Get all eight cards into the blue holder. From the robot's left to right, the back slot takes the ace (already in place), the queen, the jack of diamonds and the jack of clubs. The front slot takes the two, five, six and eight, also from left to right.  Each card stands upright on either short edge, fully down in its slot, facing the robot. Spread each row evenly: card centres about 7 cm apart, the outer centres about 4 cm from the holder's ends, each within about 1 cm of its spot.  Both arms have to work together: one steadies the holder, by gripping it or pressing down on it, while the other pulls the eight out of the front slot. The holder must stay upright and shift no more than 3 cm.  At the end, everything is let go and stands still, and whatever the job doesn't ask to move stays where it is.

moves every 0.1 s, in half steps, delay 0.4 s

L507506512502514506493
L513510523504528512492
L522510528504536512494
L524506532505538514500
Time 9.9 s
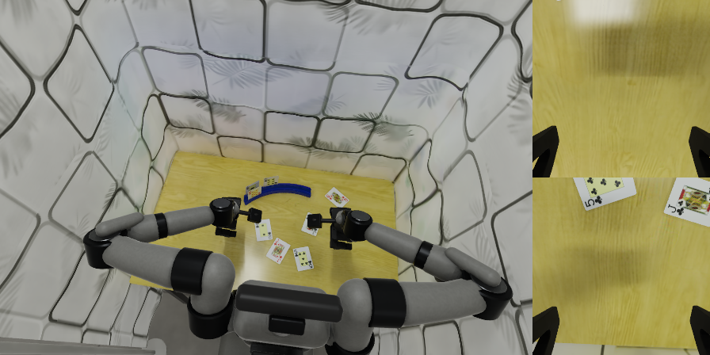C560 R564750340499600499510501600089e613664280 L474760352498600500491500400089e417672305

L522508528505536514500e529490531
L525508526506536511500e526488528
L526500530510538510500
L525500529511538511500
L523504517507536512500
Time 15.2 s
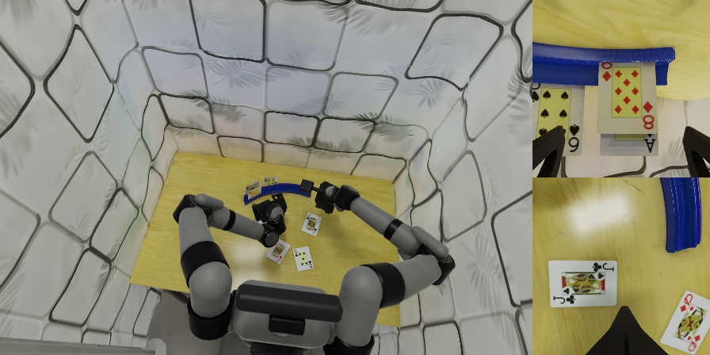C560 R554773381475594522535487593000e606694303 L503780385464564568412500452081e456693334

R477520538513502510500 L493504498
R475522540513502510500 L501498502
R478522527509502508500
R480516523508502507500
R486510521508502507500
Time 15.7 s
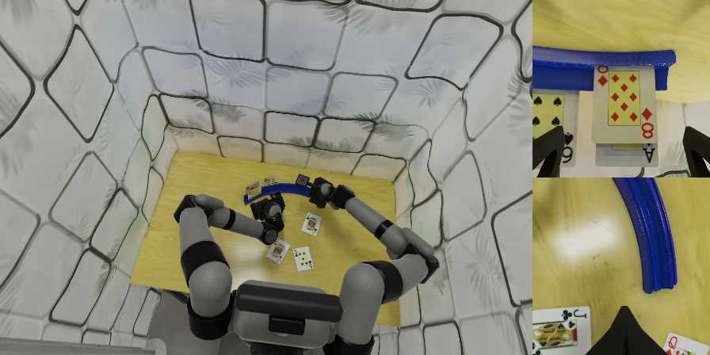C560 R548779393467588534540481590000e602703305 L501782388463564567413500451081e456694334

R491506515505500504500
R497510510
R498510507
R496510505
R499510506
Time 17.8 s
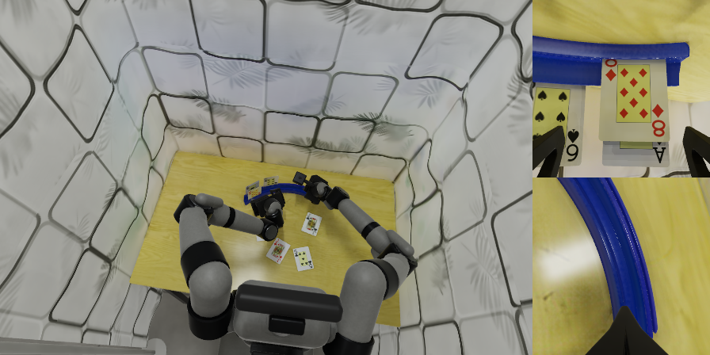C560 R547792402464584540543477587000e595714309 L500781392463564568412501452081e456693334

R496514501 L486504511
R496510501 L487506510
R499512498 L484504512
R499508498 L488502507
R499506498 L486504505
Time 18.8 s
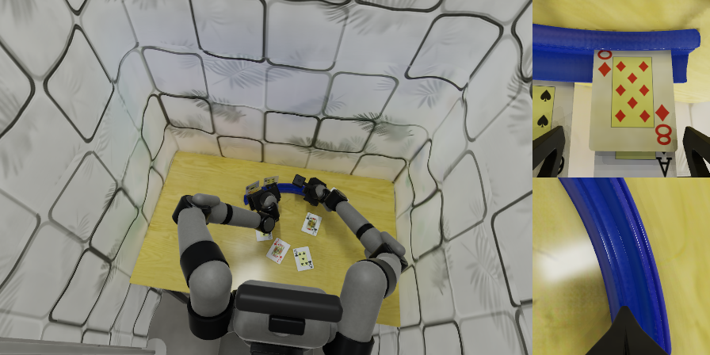C560 R546798404462583540542477588000e591717310 L497783397463565567413501451081e455694334

R499506496 L493504501498500501475
R499506496 L491502502498500501475
R501506494 L491502502500498500487
R499504496 L493500501500498500495
R500504497 L496500501500498500495
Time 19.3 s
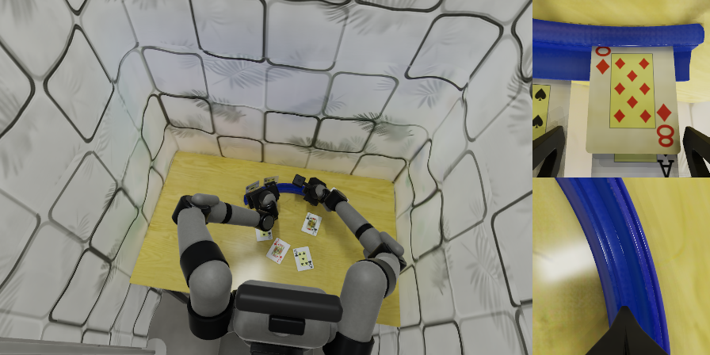C560 R546799405462583541543476587000e590718310 L496783399463565567413500451065e455694334

R500502497 L496500501500500500494
R500502497 L496502501500500500504
L496500501
L496502498
hold
hold
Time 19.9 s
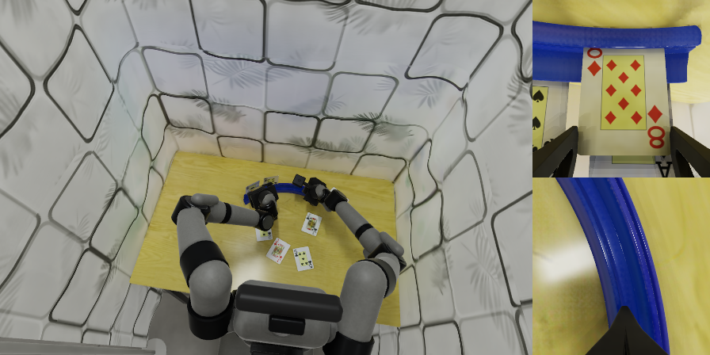C560 R546799405462583541543476587000e590718310 L495783399463565567413500451062e454693334

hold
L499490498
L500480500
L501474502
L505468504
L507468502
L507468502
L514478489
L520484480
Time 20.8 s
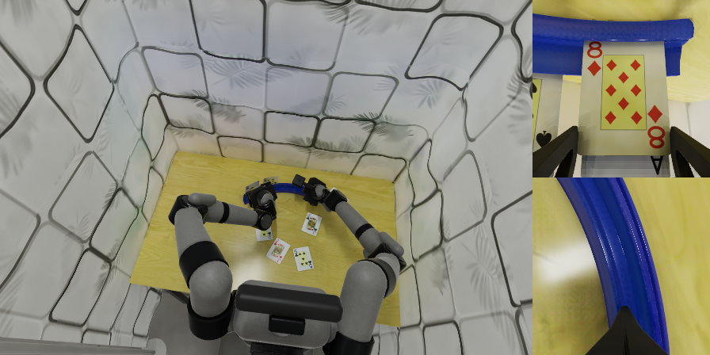C560 R546799405462583541543477587000e590718310 L494780398463565566413501450062e453692333

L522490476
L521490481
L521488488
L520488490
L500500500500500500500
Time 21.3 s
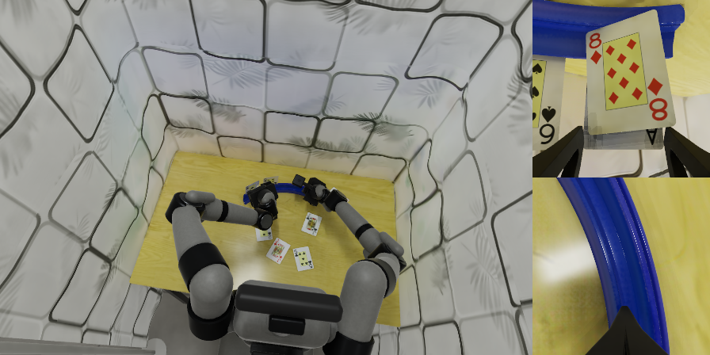C560 R546799405462583541543477587000e590718310 L495777395462566565414499450054e452688333

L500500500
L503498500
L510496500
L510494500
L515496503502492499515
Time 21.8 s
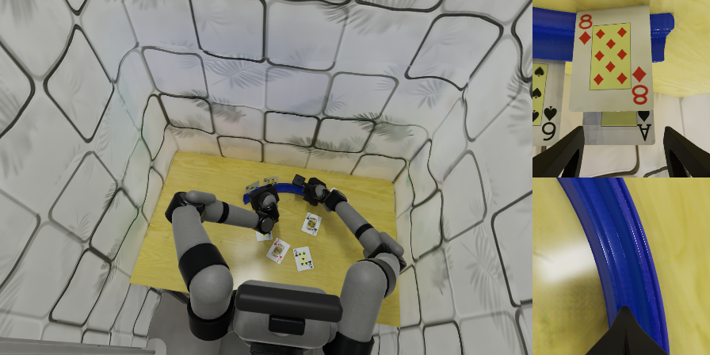C560 R546799405462583541543477587000e590718310 L494776394461565565414499449054e452688333

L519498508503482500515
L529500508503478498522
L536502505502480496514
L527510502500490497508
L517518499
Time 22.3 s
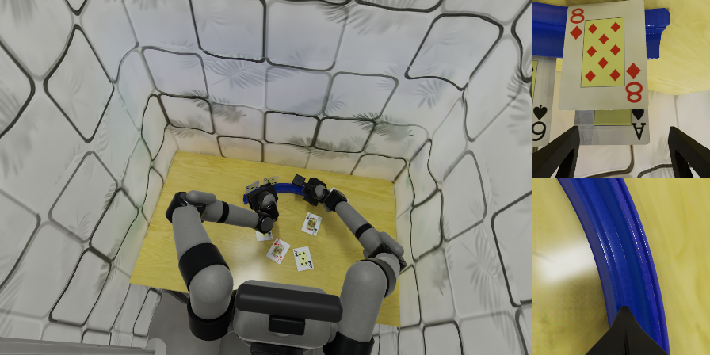C560 R546799405462583541543477587000e590718310 L493776395455564562418499443068e453689334

L513522497e522506503
L514516499e524502504
L520510500
L519500505
L516500505
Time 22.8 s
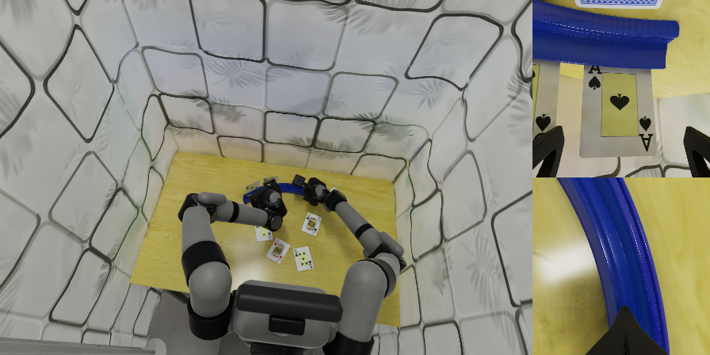C560 R546799405462583541543477587000e590718310 L495780395450565557425499434082e459693335

L517504502
L518508501
L518508501
L518504501
L520498503
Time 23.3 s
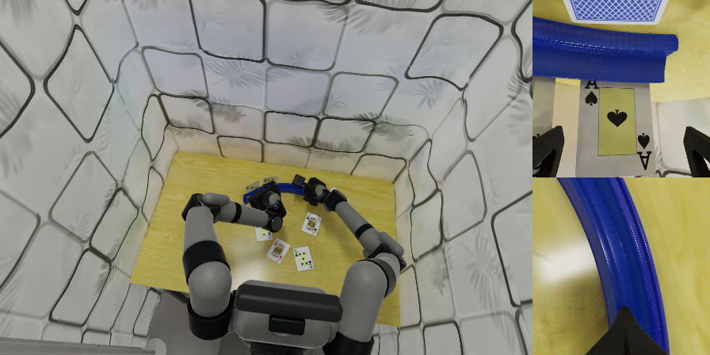C560 R546799405462583541543477587000e590718310 L495783395449564558424499435082e461695335

L520494503e515494503
L518494504
L517494502
L516492505
L512494503
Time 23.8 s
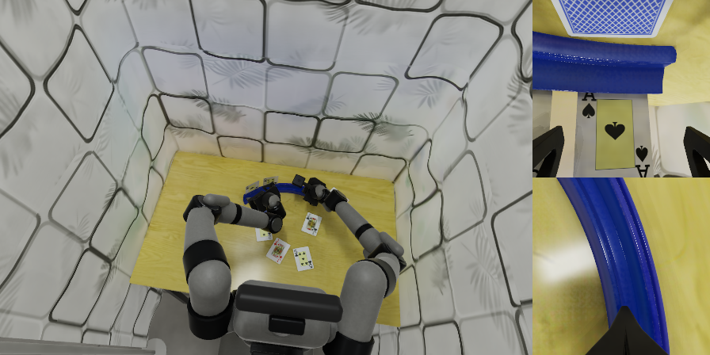C560 R546799405462583541543477587000e590718310 L495785395450565557424499435082e462696335

L507496502
L502496503
hold
hold
hold
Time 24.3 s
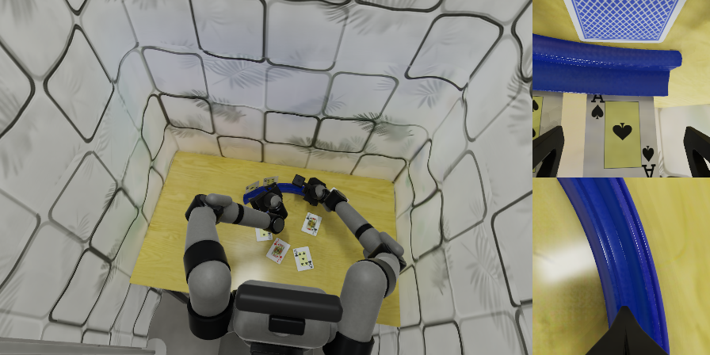C560 R546799405462583541543477587000e590718310 L497784395451565558424500435082e463696335

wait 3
R502482499 L514494482499500498500
R502460499 L527486464496500495500
R506440505 L525488463483502485496
R509424518 L510494477476504476500
R516436505508484494540 L486496495475502474500
R526460485507470489540 L474500495472500476500
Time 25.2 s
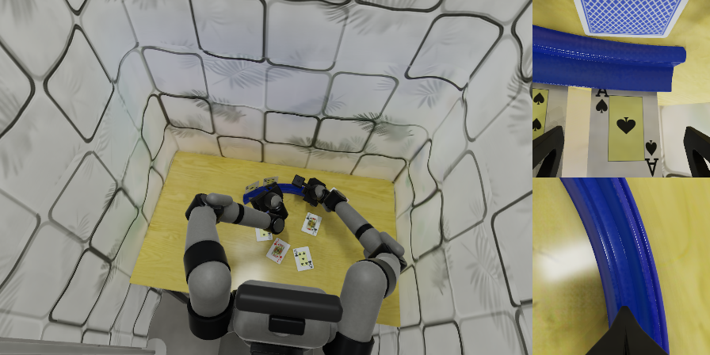C560 R545798402462584538542479588000e592716309 L499783392452566559423501436082e461694335

R532476473507466487540 L484502489470502475500
R532478473507466487540 L493502488470504475500
R526472478507464487535 L494504489469502476500
R521466484510464487519 L496508488467502477500
R518470484510464487506 L499510488467502477500
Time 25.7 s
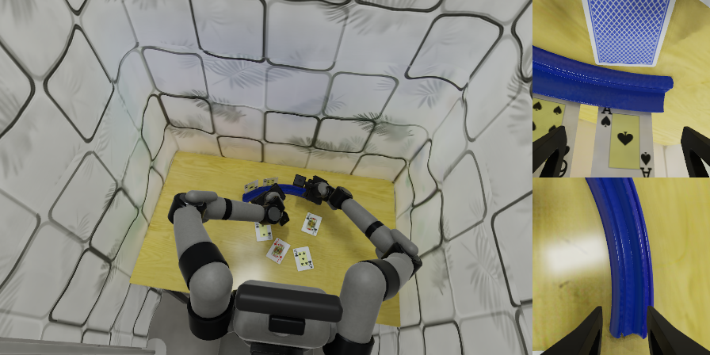C560 R549790396461587531523476594050e599708307 L502781388474588540421505439078e450690333

R517476482507466487500 L498510491467500480500
R515476483506466485500 L501512494464498483500
R511474484506464485500 L505514494462500484500
R509474485506464485500 L504528492478500492500
R507476487506464485500 L509540488492502496500
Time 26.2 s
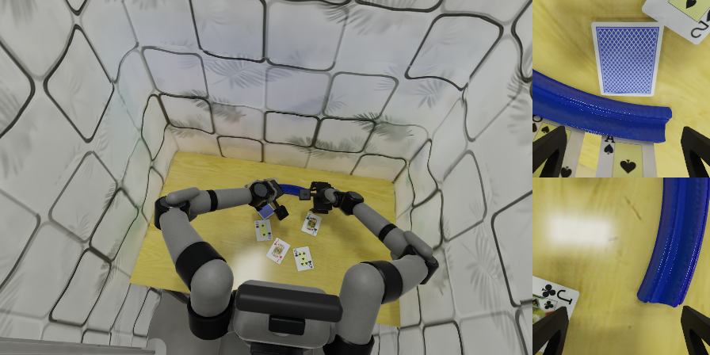C560 R553788388463590522492473596077e603702304 L504782387493598516421504439078e444689331

R506476488506464485500 L507530487
R505478486506464485500 L499514493
R503478488506464485500 L499504498
R503480488503466485500
R500480490503466485500
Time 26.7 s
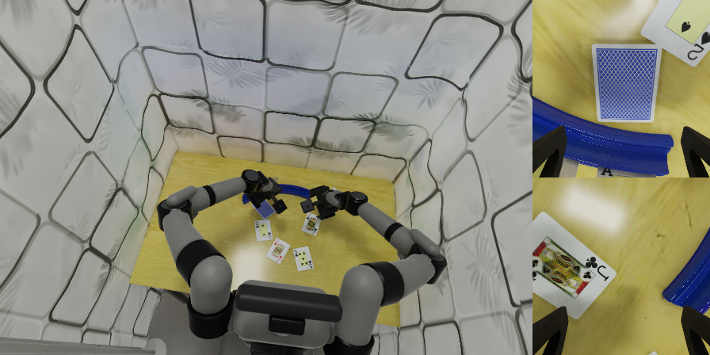C560 R555786380470595512459476588077e605696303 L505787386500600500422500438078e445693332

R497480490503464485500
R494482489503462485500
R488482491502462486500
R487482493502464486500
R488482494502464486500
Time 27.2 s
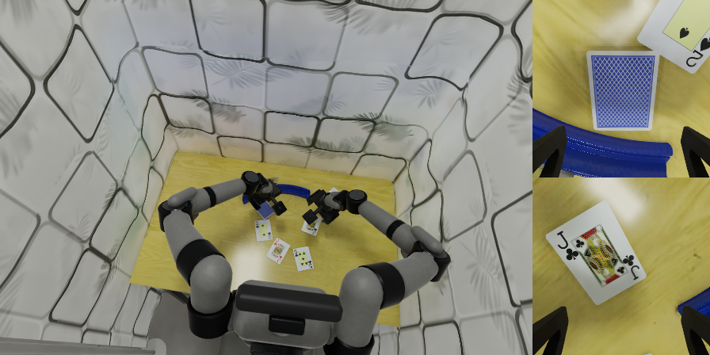C560 R557785374482598505432484572077e605692304 L504788386500600500421500438078e445694332

R491484495502464486500
R486484495502464486500
R488486501503476490500
R492492509503490498500
R497498512
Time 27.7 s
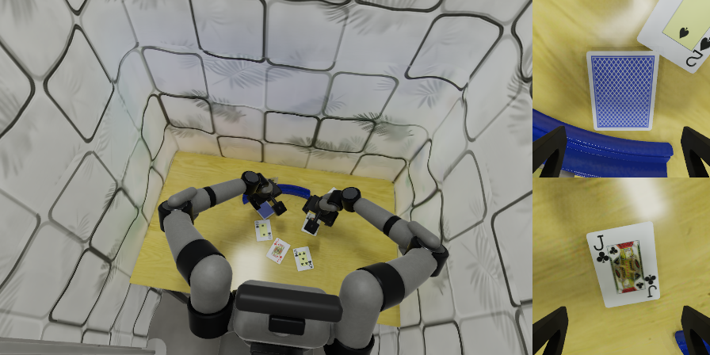C560 R555785368497600499410498544077e603690307 L504788386500600500421500439078e445694332

R495500509
R495502509
R493502508
R493502508
R492502509
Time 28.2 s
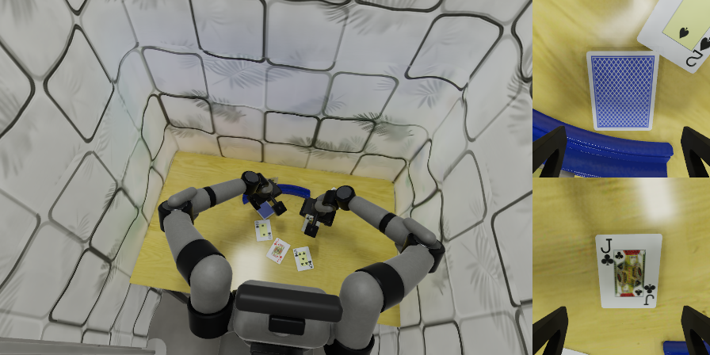C560 R554785368501600500408501538077e601689308 L504788386500600500421500439078e445694332

R489498509
R489494509502498506500
R490492510
R492490509
R490490510
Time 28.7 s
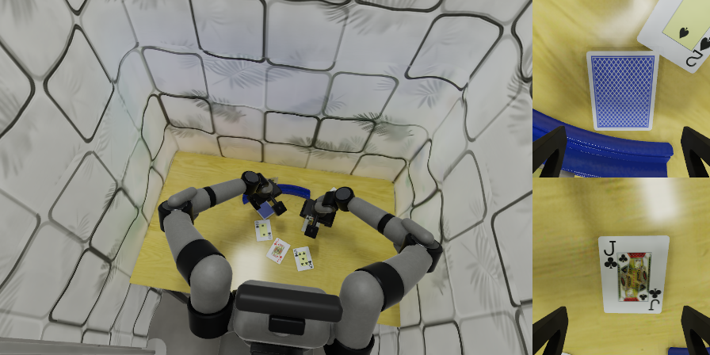C560 R555788367502600499408502538077e601691308 L504788386500600500421500439078e445694332

R490490510
R493492508
R496494508
R498496504
hold
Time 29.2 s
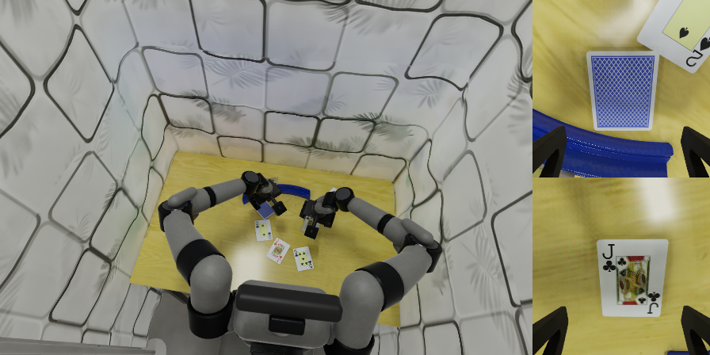C560 R554788367500600499407501538077e601691309 L504788386500600500421500439078e445694332

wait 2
R500524503 L500524500
R501544504 L502542499
R497550500 L502550493
R494544495500500500500 L507542492497498500500
R494532499 L506530498
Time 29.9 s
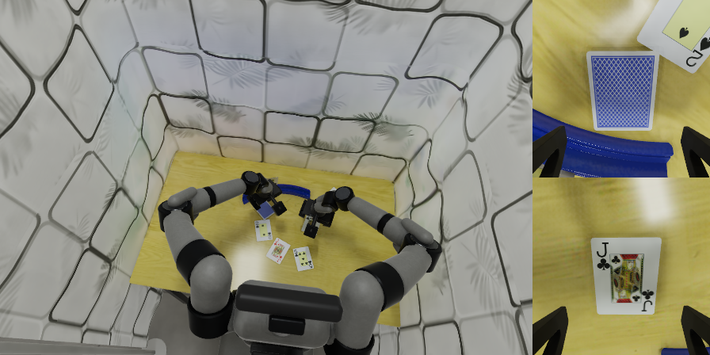C560 R554788369500600500407500537077e600692309 L504788387500600501421500439078e445695332

R498526501 L507524499
R500520503 L504518499
R500516503 L503516498
R498514501 L503514500
R500514500 L503512500
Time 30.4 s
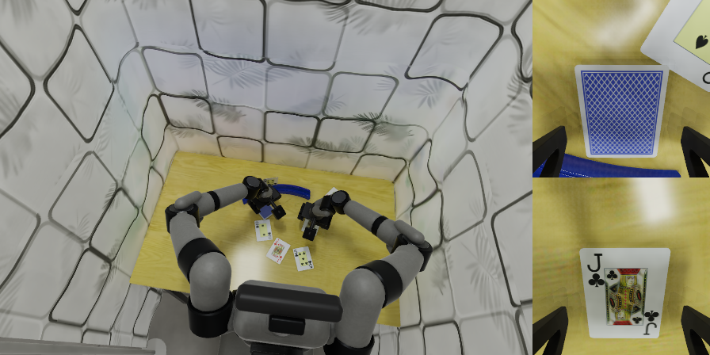C560 R554798369500600500407500537077e598697310 L504798386499600500422499438078e448700332

R499514498 L503510500
R498514501 L504512499
R498514501 L503512500
R500510500 L503508498
R499506498 L503504498
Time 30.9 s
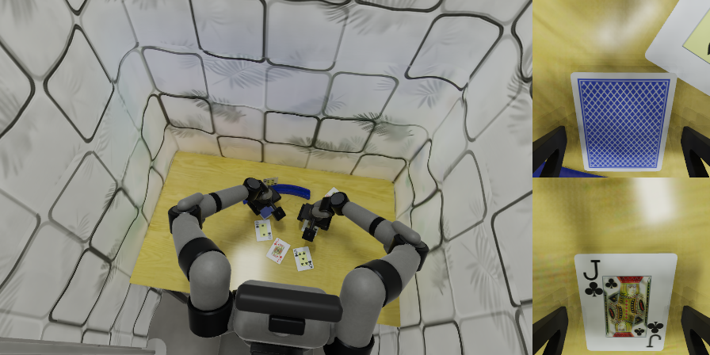C560 R554801369500600501407500537077e597699311 L504801386499600500422499438078e449702332

R500504500
hold
hold
hold
hold
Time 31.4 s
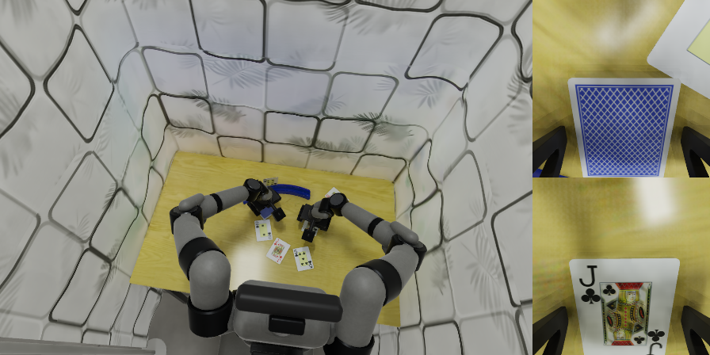C560 R554802369500600501407500537078e596700311 L505802386500600500422500438077e450703332

hold
L502502499500500500495
L502502499500500500495
L499502498500500500495
L497502500500500500495
L496502498500500500495
L497502500501500502495
L497500500501500502495
L497500500500500500495
L496500501500500500495
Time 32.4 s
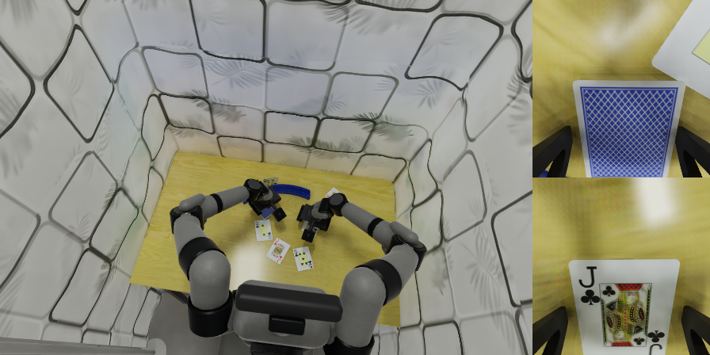C560 R554802369500600501407500537078e596700311 L505802386500600500422500438069e450703332

L497500500500500500495
L500500500500500500495
L500500500500500500495
L500500500500500500495
L498500501500500500507
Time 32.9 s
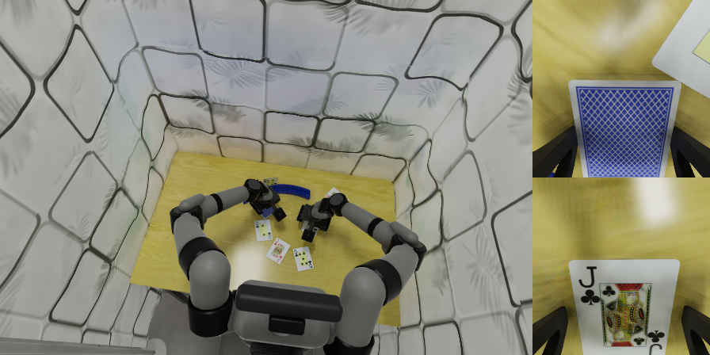C560 R554802369500600501407500537078e596700311 L505802386500600500421500438062e450703332

hold
hold
hold
R500502500500502500495
R500502500500502500495
